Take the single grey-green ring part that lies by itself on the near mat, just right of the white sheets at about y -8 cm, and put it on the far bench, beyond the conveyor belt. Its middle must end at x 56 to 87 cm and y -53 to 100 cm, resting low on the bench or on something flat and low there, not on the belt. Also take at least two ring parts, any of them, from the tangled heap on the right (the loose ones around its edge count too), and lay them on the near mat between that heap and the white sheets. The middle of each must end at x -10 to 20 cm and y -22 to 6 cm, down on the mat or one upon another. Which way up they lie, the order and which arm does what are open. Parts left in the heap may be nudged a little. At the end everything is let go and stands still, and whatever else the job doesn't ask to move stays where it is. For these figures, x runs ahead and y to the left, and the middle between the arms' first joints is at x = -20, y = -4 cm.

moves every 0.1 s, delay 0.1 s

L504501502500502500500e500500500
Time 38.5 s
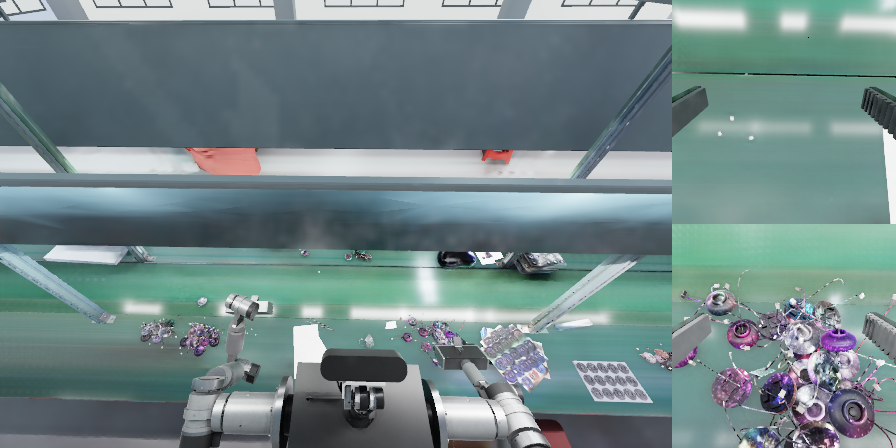C546 R615773353502562579600499499093e627752228 L416771377503595532600497499093e408756318

L518502508501508499500e503500501
L534504516503516499500e505500502
L551507521504523499500e507500502
L567510521505528497500e508500503
L582511518506532496500e510501503
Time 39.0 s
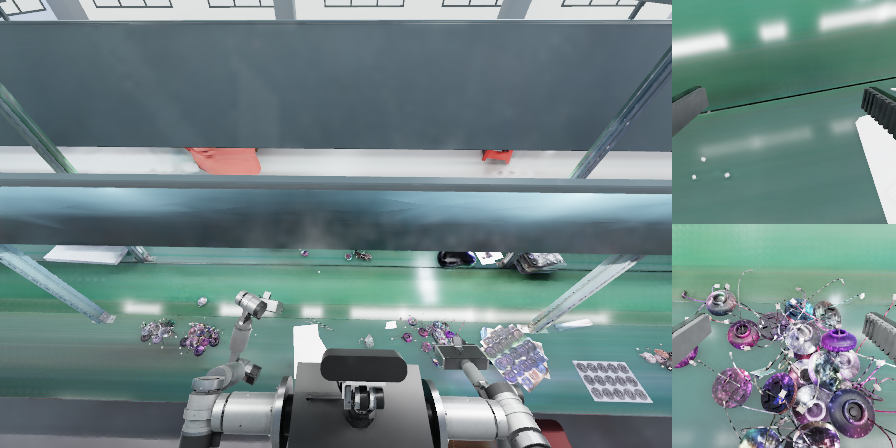C546 R615773353502562579600499499093e627752228 L436774385515593535595496469093e410756319

L594512511507535495500e511500504
L602513501507536493500e512500503
L607514490507536492500e513500503
L607513478507535491500e513500503
L603512468507533490500e513500503
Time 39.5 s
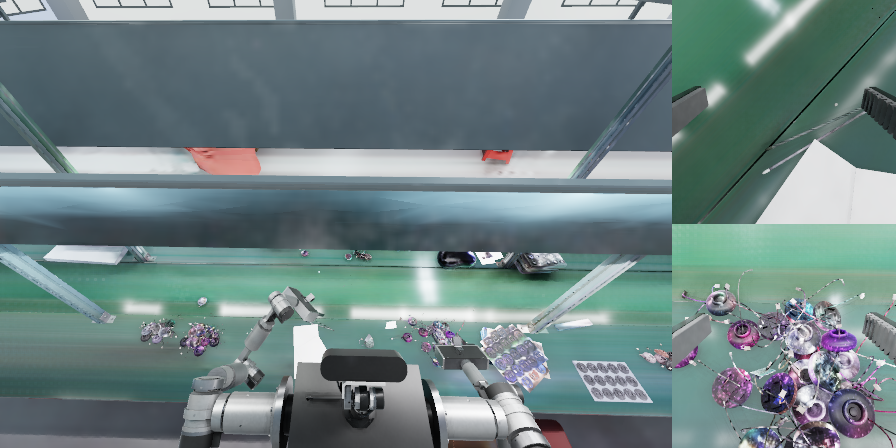C546 R615773353502562579600499499093e627752228 L488782384547584526556495417093e415757320

L596511460506531489500e513500502
L586509455505528490500e513500502
L573507455505524490500e512500502
L560506457505520491500e510500501
L547505463503515493500e508500501
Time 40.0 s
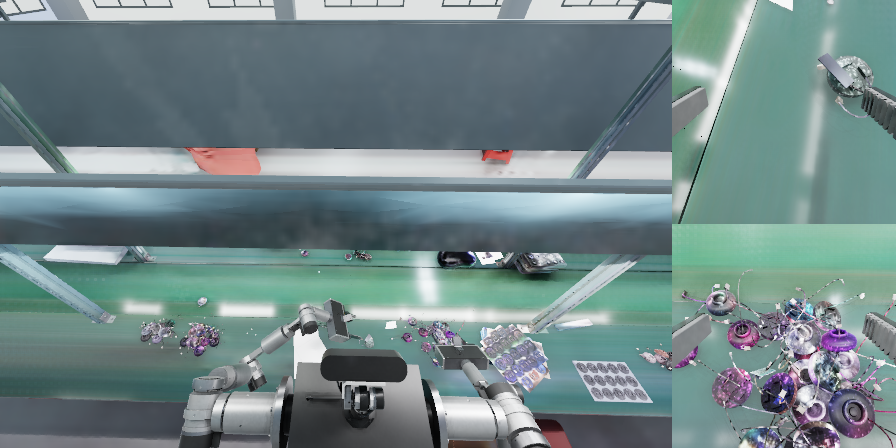C546 R615773353502562579600499499093e627752228 L530787362569572506511498401093e421757321

L534502471502511494500e507499501
L520500482502507496500e504500500
L508499492501503499500e502500501
L503499496
L502499497
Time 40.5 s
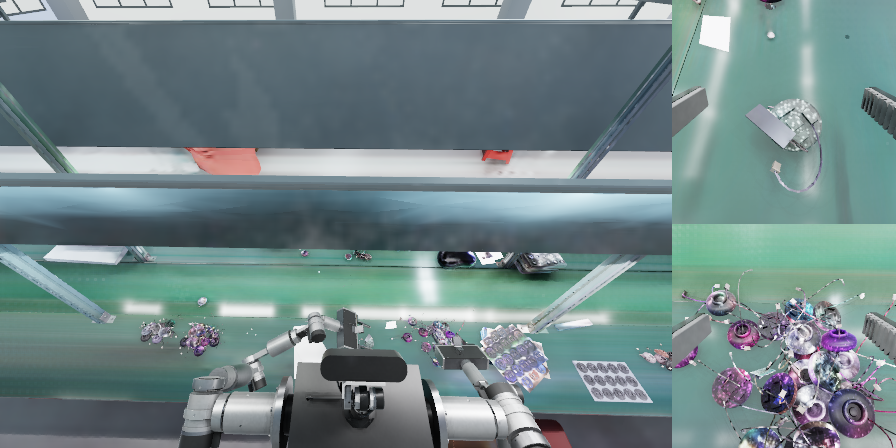C546 R615773353502562579600499499093e627752228 L538788354574568500500500400093e423757320

L502499497
L502499497
L502498497
L501499499
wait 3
L499503499500491500488
L499506498500483500488
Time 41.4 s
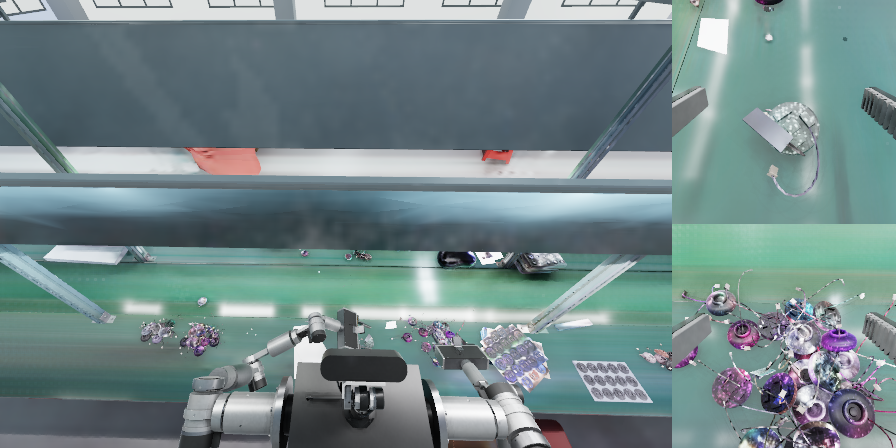C546 R615773353502562579600499499093e627752228 L539788354574568504506500400087e425759316

L499508497500481500481e521525446
L499507498500481500486e529523438
L500508496499481499481
L499508496499481500485
L499511497500489500492e522504457
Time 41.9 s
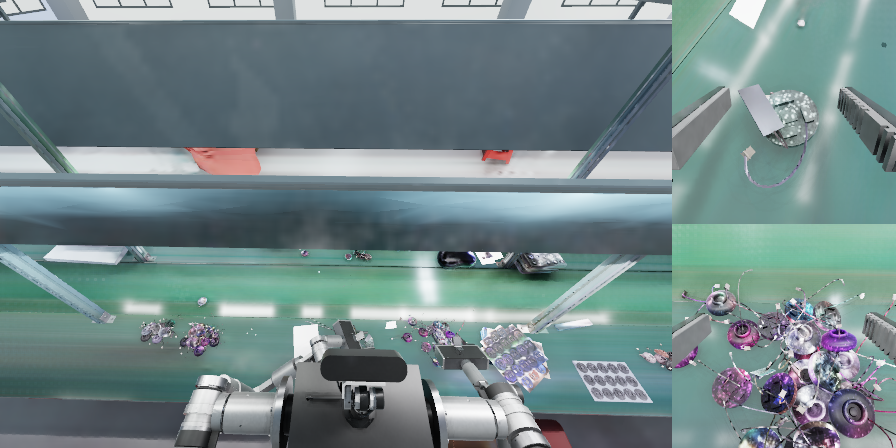C546 R615773353502562579600499499093e627752228 L538793353567568529540500408059e432767294

L501513498e516502470
L500514499
L500509500
L500506500e509499488
L500504500500500500471e510499489
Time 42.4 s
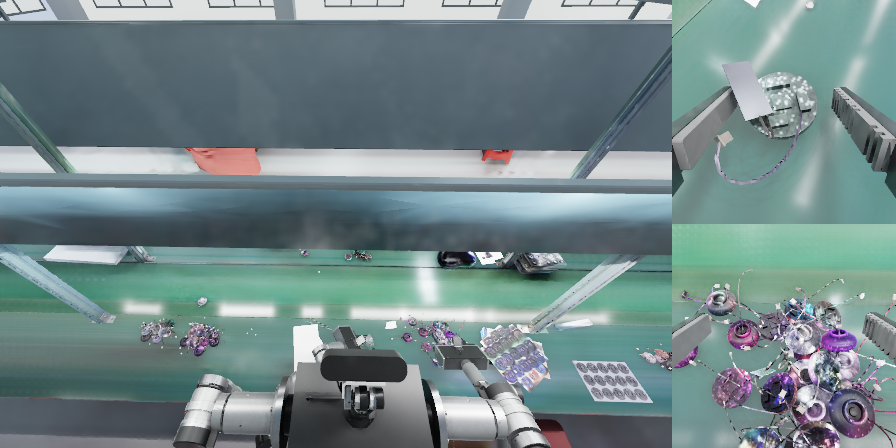C546 R615773353502562579600499499093e627752228 L538798353567567531542501409057e437768283

L501501499499500500471
L500500500500500500481
L500500500500500500489
L500500500500500500489
L500500500500500500489
L500494500
L500488500
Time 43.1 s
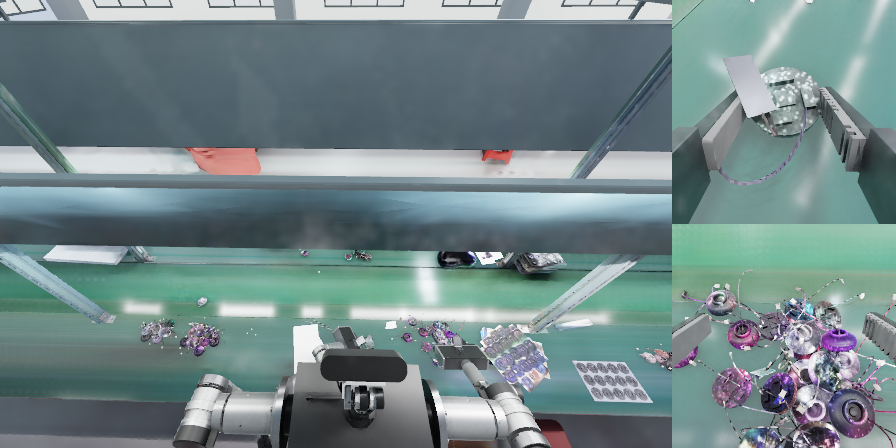C546 R615773353502562579600499499093e627752228 L538798352567568531542500409040e440767280

L500486500
L500486500e516496492
L500486500e519495490
L500486500
L500485500
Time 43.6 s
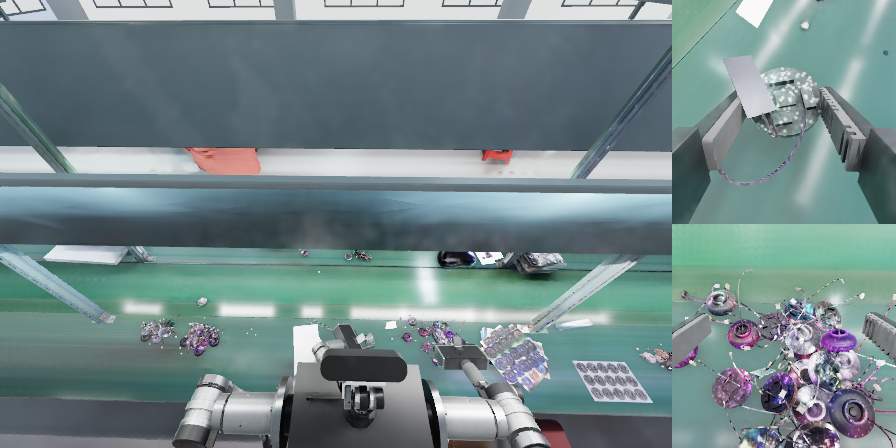C546 R615773353502562579600499499093e627752228 L538790352567568531542500409040e445766279

L500486500
L500492500e511496495
L500497500e509497494
hold
hold
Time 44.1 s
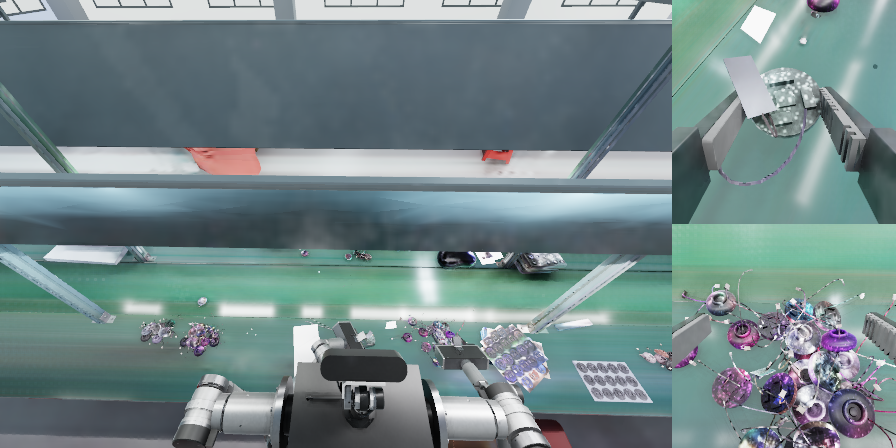C546 R615773353502562579600499499093e627752228 L538786352567568531542500409040e446765280

hold
L497499504e493502506
L488496515502500498490e474507522
L477491528503499496490e451508541
L466485538503499495490e436503555
L460478541503499496490e432493559
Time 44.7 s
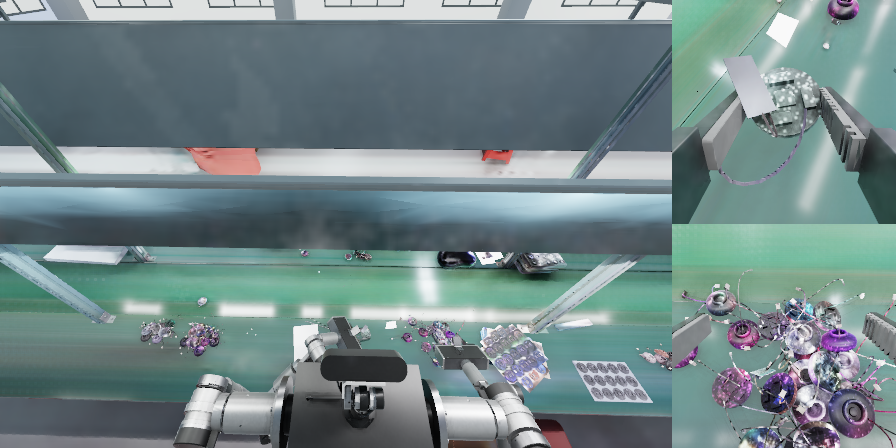C546 R615773353502562579600499499093e627752228 L530782362570563533543499410040e433766291

L462476537502498497490e441486551
L474482525e461487533
L489493510e484494513
L498498502
hold
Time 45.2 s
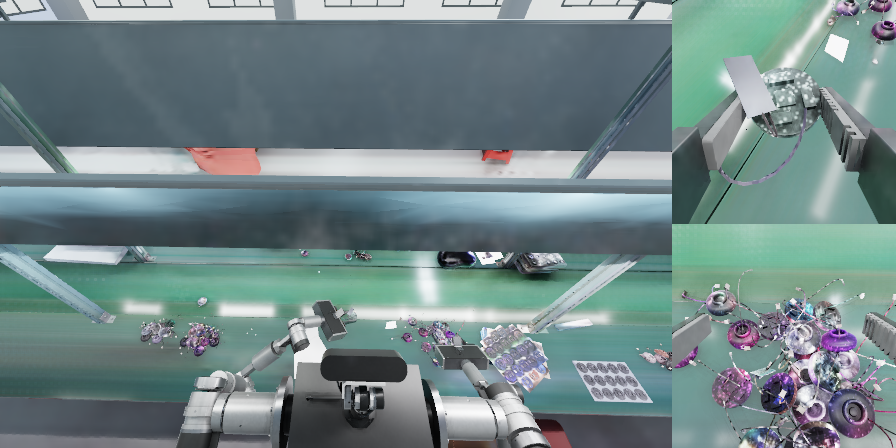C546 R615773353502562579600499499093e627752228 L519775374571560536545500411040e415763309

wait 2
L498502504501499500490e499500500
L494506517501496501490e499498504
L486511535500493503490e499495510
L478514552501490503490e498492515
L469517566502486503490e496490518
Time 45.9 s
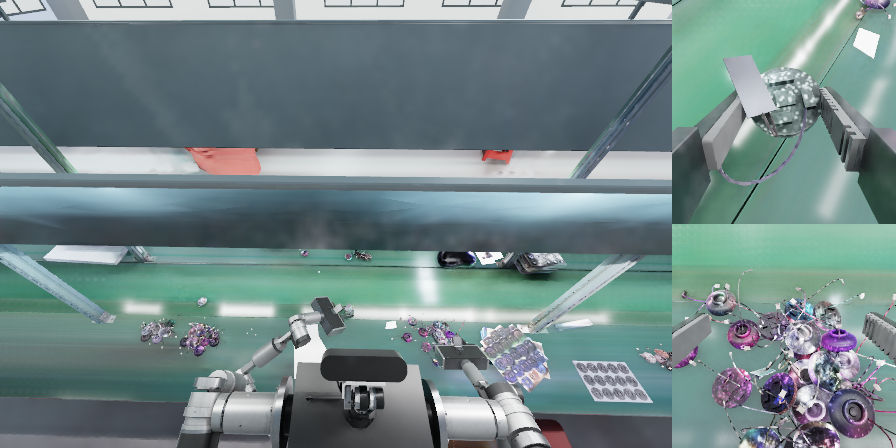C546 R615773353502562579600499499093e627752228 L514779387566562543553502415040e414761313

L459517576502483504490e496488521
L448515583501482504490e497485524
L438511587502480503490e496483525
L429508586502479502490e495482525
L423504582502479501490e496481524
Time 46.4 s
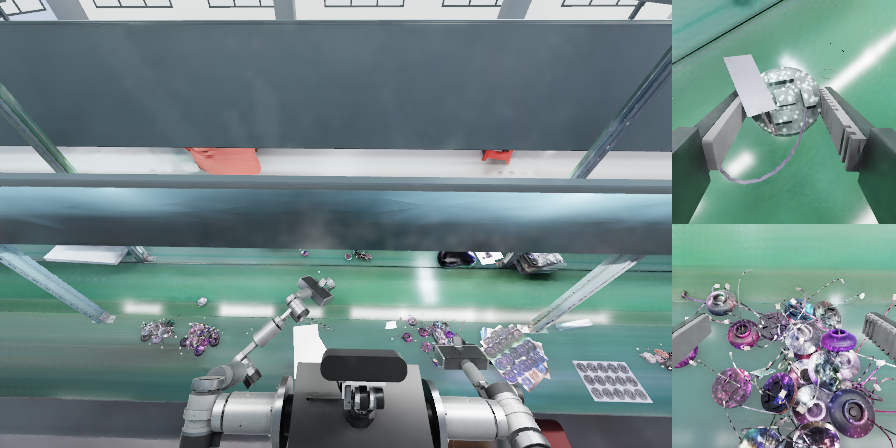C546 R615773353502562579600499499093e627752228 L486788430543564564579508439040e412753324

L419500576502478499490e496480524
L417498567502479498490e495479522
L419496557502481498490e495479521
L424495546502482497490e496480519
L432495536502484496490e497481516
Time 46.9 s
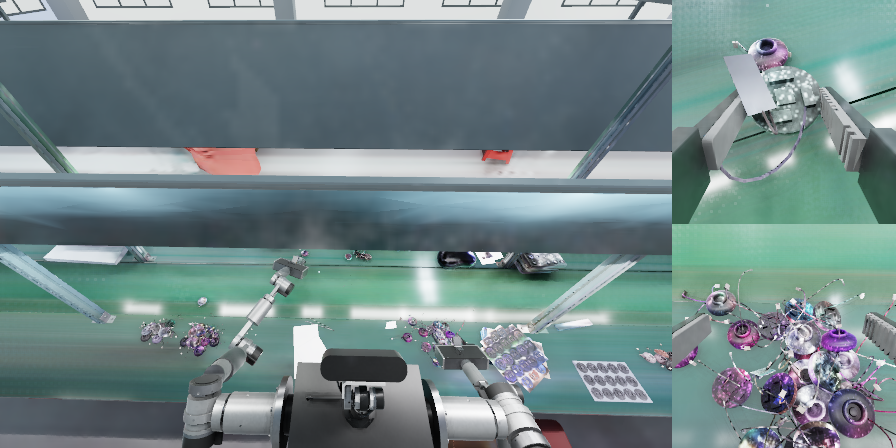C546 R615773353502562579600498499093e627752228 L444788464519561577596506472040e411743335

L443496527501487496490e498483514
L455496519501489496490e498485511
L468496513501492497490e499489508
L481499507500496499490e500493505
L493499503e500497502
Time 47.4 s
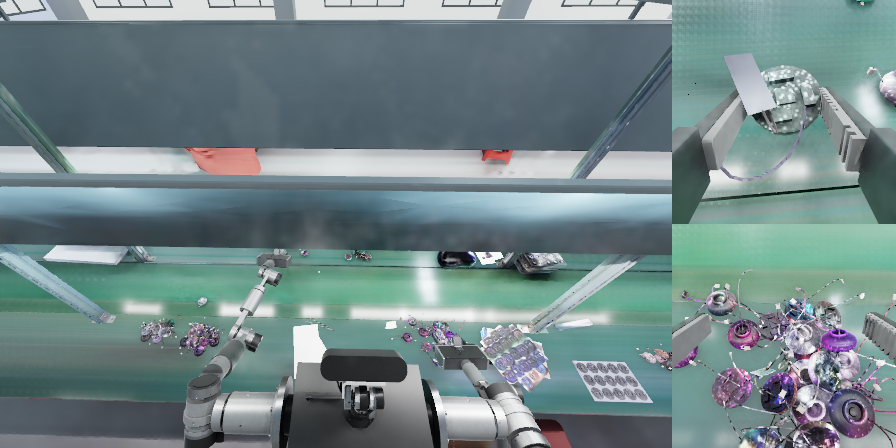C546 R615773353502562579600498499093e627752228 L422787474508559580599500490040e410737340

hold
hold
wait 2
L500506500
L500512500
L501513500
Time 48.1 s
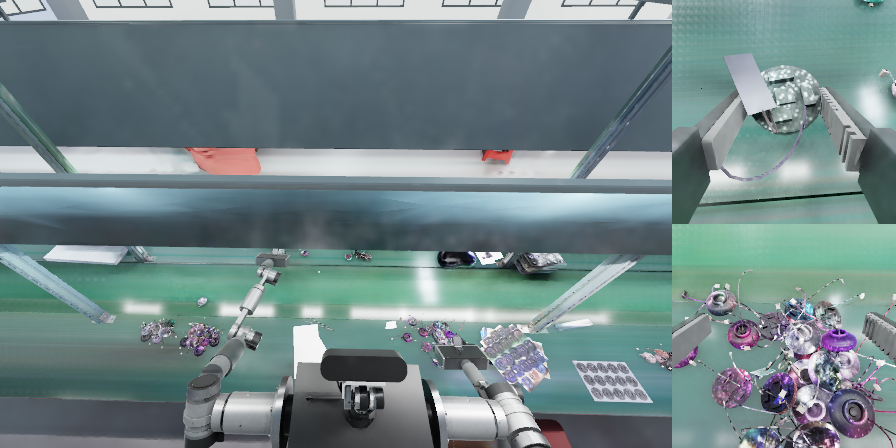C546 R615773353502562579600498499093e627752228 L422789474508559580599500490040e410736341

L500512500
L500511500
L500510500
L501508500
L501507500
